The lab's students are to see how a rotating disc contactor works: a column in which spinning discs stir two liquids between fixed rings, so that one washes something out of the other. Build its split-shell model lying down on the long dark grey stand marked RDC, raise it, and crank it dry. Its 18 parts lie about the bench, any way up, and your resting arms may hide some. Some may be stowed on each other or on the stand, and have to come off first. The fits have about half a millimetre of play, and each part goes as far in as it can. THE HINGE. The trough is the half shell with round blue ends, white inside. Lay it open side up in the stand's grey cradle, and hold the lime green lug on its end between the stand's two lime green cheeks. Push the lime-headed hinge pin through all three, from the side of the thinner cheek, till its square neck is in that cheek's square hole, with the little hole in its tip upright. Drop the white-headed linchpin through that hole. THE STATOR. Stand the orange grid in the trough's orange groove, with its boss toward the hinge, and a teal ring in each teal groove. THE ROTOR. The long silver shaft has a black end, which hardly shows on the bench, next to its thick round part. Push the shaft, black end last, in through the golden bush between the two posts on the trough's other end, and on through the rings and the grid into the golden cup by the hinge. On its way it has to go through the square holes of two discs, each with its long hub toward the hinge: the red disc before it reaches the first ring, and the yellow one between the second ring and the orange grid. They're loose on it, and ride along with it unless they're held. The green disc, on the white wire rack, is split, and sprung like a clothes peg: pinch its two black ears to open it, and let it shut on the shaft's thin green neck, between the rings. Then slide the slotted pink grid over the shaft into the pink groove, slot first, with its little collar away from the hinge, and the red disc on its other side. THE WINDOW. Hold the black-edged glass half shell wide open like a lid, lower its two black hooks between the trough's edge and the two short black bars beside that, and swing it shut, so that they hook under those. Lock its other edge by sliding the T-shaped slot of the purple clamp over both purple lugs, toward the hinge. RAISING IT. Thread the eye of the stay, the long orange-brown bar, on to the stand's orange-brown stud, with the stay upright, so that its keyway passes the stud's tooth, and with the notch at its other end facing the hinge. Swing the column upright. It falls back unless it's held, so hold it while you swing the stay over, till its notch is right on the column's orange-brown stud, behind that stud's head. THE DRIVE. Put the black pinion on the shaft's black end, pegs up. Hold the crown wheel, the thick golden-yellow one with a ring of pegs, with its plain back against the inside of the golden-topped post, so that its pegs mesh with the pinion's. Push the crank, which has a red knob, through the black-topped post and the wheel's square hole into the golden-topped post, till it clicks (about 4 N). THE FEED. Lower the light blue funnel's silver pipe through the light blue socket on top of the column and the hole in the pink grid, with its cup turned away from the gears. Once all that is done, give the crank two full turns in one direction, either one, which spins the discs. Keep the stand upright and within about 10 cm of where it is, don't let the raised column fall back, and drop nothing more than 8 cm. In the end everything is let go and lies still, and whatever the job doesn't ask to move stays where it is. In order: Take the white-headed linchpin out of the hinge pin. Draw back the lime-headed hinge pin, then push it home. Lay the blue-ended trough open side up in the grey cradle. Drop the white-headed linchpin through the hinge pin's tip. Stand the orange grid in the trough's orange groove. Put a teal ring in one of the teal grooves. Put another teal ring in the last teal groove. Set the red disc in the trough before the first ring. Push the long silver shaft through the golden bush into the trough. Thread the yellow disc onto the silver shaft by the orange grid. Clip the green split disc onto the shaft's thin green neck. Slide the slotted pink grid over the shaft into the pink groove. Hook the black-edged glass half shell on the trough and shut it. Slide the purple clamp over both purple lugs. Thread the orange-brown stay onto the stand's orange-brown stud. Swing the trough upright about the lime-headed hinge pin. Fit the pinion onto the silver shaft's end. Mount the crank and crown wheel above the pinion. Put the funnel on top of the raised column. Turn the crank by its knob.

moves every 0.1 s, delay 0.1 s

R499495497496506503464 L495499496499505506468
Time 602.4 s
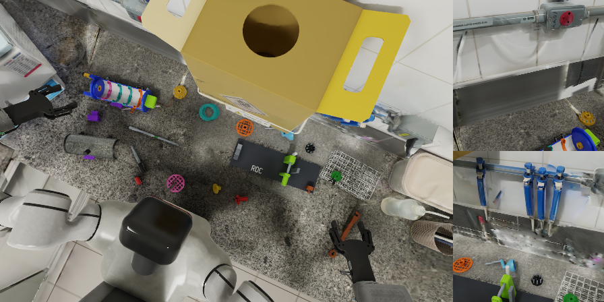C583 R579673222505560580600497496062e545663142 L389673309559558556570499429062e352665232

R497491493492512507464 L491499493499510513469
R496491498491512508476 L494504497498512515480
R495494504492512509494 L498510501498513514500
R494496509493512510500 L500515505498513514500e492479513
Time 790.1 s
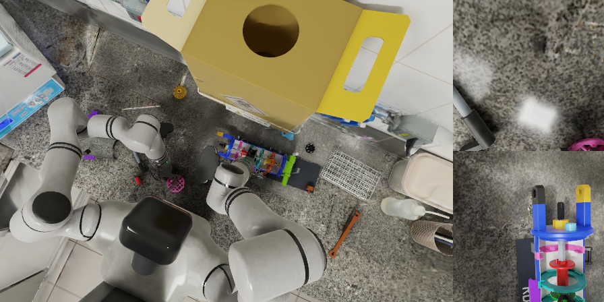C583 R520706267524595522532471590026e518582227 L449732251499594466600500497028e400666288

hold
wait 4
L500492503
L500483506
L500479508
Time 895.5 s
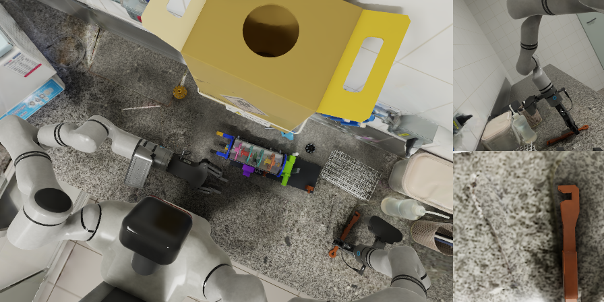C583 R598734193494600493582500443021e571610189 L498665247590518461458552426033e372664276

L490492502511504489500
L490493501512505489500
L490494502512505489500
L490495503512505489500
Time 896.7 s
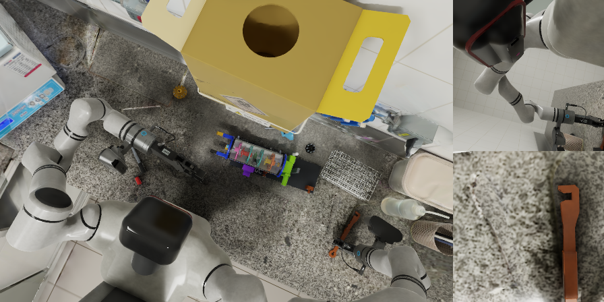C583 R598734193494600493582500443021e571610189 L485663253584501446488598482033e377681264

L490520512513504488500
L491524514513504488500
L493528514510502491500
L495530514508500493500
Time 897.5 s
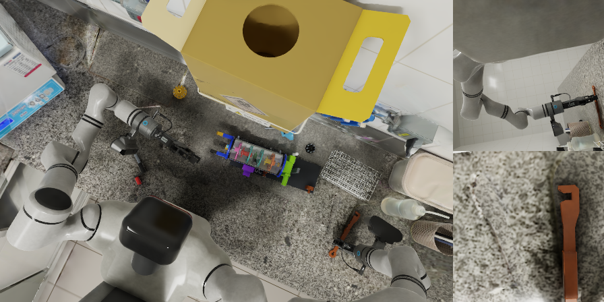C583 R598734193494600493582500443021e571610189 L479685265582497443513598514033e387684265

L500520509
L501520508501497502500e507504497
L502528511502494503500
L503534511501493504500
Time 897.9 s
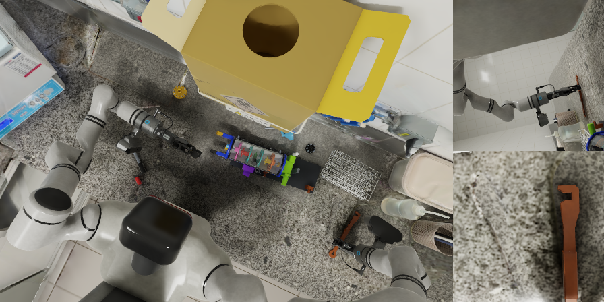C583 R598734193494600493582500443021e571610189 L479696269585501448511598519033e389685265

L502522508500495503500
L502519507499494505500
L503521508499493507500
L503521507498493508500
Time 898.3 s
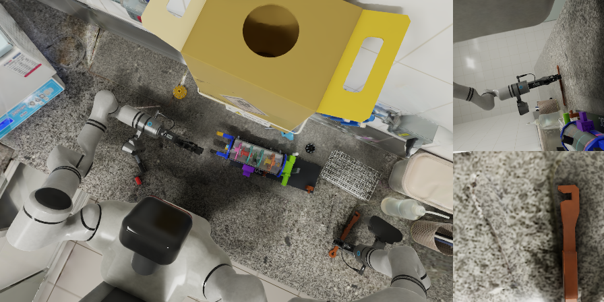C583 R598734193494600493582500443021e571610189 L480705273590507456503598520033e388687262

L503515505499494506500
L503513503499494506500
L503511503498494507500
L502509503498495507500
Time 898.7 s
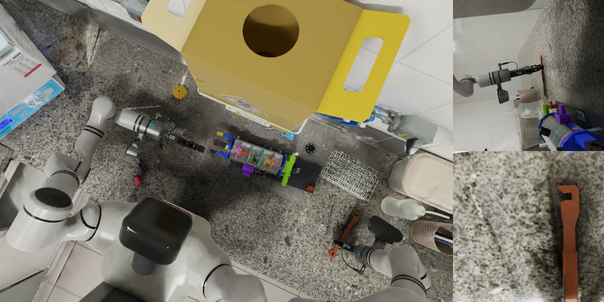C583 R598734193494600493582500443021e571610189 L481711275592515464491598518033e386688257

L502508502499496506500
L501507502499496505500
L500505501499498502500
L501505501499497504500
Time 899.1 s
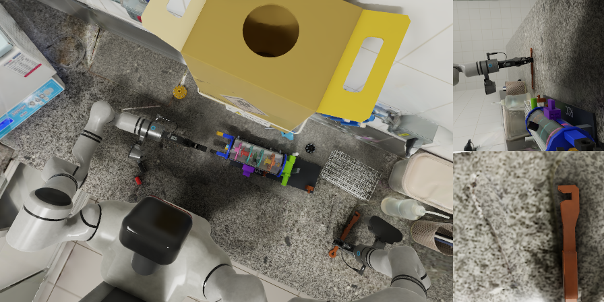C583 R598734193494600493582500443021e571610189 L482714276593521469483597516033e384689254

L503505500497495508500
L503505501497494509500
L501506501499495507500
L499504501500498503500
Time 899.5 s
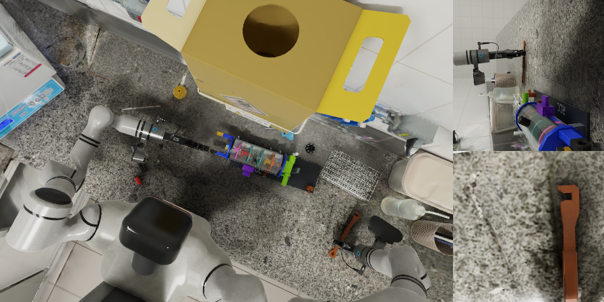C583 R598734193494600493582500443021e571610189 L484715276592529474473596510033e382689251

L499502501
hold
hold
hold
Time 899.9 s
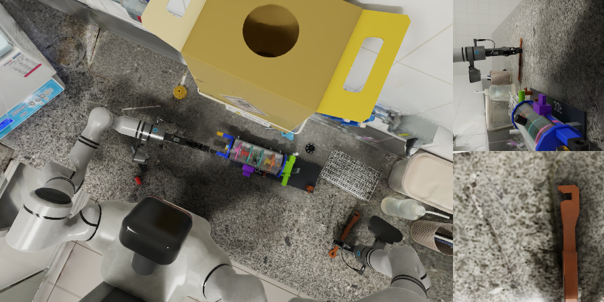C583 R598734193494600493582500443021e571610189 L483716276592531475471595510033e382689251

R499500501500500500479
R499500501500500500479
R500500500500500500490
R500500499500500500489
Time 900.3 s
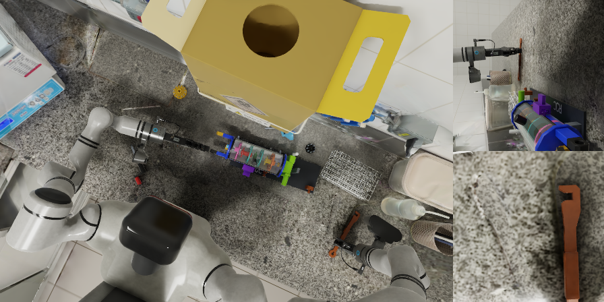C583 R598735193494600493582501443012e571610189 L483716276592531475471595510033e382689251

R500500499500500499489
hold
hold
hold
hold
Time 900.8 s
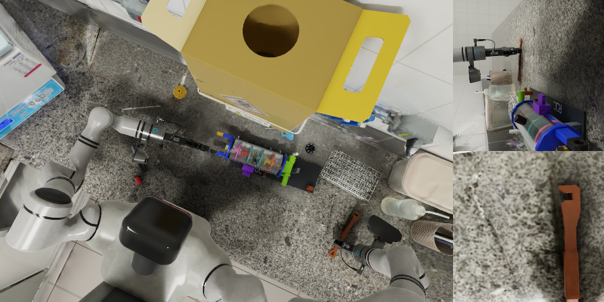C583 R598735193495600493582500443012e570609189 L483716276592531475471595510033e382689251

R500490500
R500480500
R502473503503501494490
R500472505505502489490
R497474512509500485490
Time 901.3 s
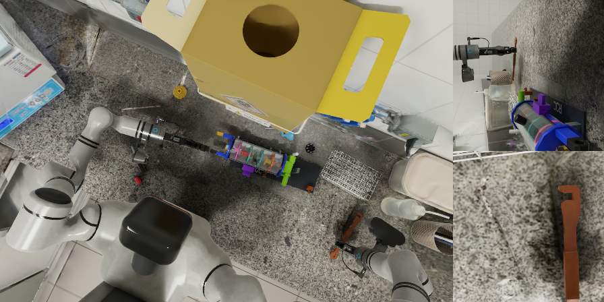C583 R596727193499600495581498442012e567602186 L483716276592531475471595510033e382689251

R496476518513498483490
R492480520515497485490
R492482522515496486490
R489486522516495487490
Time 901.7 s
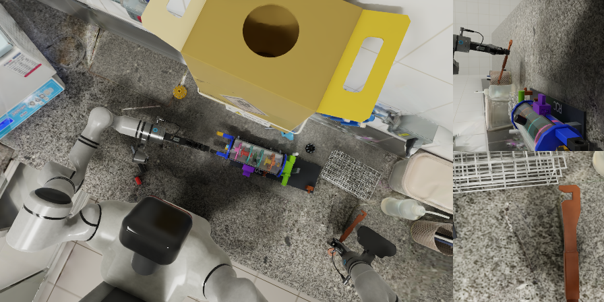C583 R592720198519598511581491442011e558590177 L483716276592531475471595510033e382689251

R487487528517491488490
R488490524517493491490
R488493520518494493490
R484497515516491494490
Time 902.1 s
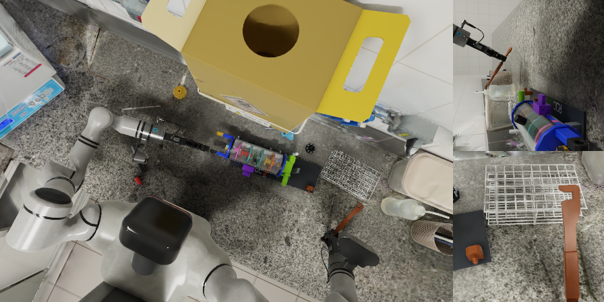C583 R587715209531587537585492448011e556590174 L483716276592531475471595510033e382689251

R482500513515492495490
R483501514515494493490
R483503514515496491490
R482505517516498491490
